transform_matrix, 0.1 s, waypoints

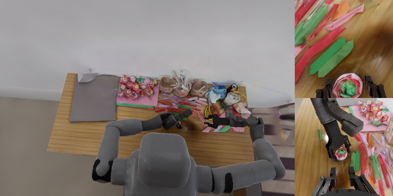R 340 -296 172, 5 93 -35, 100 -5 0, 24. L 353 -142 26, 26 -35 -90, -80 -60 0, 60. Camera 8 59 1328, 37 2 -93, 9 -100 1
right matrix: 0.015 0.999 0.052 0.340 0.350 -0.055 0.935 -0.296 0.936 0.004 -0.351 0.172; gripper: 0.024
left matrix: 0.537 -0.802 0.260 0.353 -0.720 -0.597 -0.353 -0.142 0.439 0.002 -0.899 0.026; gripper: 0.060

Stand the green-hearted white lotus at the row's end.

right matrix: 0.014 0.998 0.053 0.340 0.350 -0.055 0.935 -0.296 0.937 0.005 -0.350 0.171
left matrix: 0.538 -0.803 0.258 0.353 -0.719 -0.597 -0.356 -0.141 0.439 0.006 -0.898 0.024; gripper: 0.061
